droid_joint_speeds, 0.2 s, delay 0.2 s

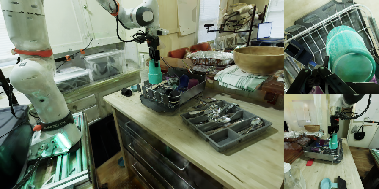R joints -1 10 17 -113 -4 123 28, 572 159 257, 0 1 -100, 18 98 1, 68. Camera 172 -641 486, 31 85 -43, 92 -39 -10

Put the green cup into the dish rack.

[0.00, 0.13, -0.02, -0.18, -0.06, 0.31, 0.03, 0.66]
